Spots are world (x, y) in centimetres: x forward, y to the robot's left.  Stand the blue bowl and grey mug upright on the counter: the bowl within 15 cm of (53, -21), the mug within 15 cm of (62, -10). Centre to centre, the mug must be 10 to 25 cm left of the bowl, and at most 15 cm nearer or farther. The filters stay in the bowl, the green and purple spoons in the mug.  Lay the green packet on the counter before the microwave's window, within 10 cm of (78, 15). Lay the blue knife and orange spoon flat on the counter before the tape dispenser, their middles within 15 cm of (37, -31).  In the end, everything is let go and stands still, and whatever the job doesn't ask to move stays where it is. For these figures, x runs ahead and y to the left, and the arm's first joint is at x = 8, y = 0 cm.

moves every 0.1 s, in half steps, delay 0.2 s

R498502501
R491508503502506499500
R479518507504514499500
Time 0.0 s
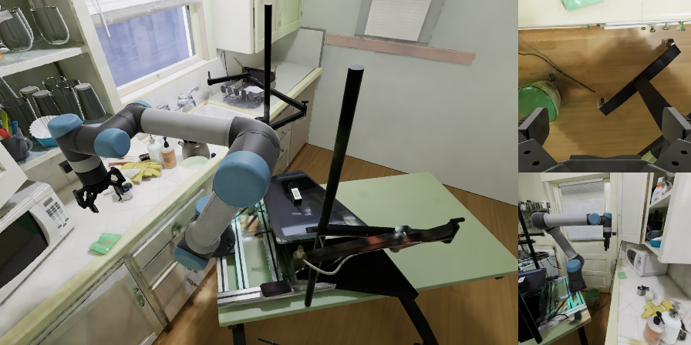C541 R378670401503600500554499584085

R468528511506524498500
R458538515507530495500
R451548517507536495500
R445560519509540497500
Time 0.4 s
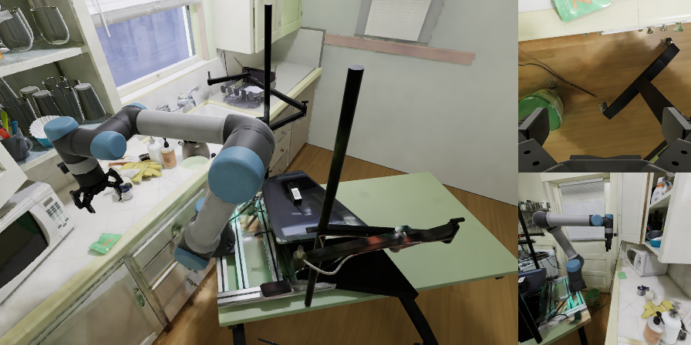C541 R372674403504600502564496577085

R441566519512546498500
R441576519514548497500
R440582517514552497500
R442588516515552499500
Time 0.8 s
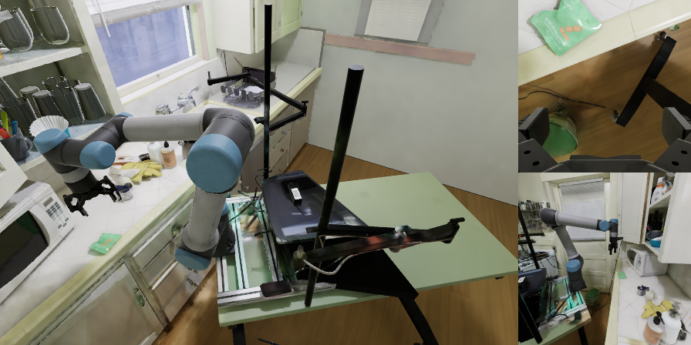C541 R361684406507599507582490556085

R445592513515554501500
R451594511516552503500
R454594508516552503500
R460594506516550503500
